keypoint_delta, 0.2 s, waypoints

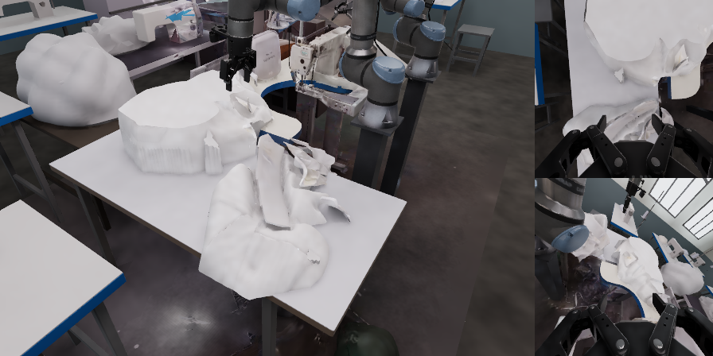R 320 431 1675, -70 60 -39, -71 -50 50, 88. L -94 475 1116, -8 99 6, 60 1 80, 88. Camera 810, 0 61 80, 100 -1 0

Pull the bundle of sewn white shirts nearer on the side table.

R494516489503499496500493484 L492514488503500499503500499
